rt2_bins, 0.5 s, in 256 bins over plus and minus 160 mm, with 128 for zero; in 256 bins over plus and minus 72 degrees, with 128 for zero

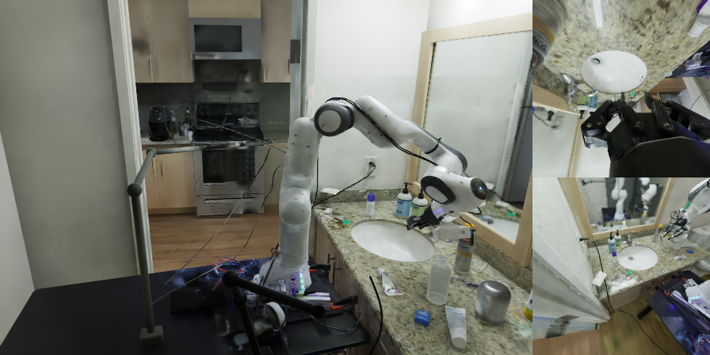R 459 -84 163, -1 72 -69, -100 4 5, 48. Camera -408 -1120 744, 25 92 -30, 97 -26 0

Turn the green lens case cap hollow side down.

0 125 175 117 129 127 136 117
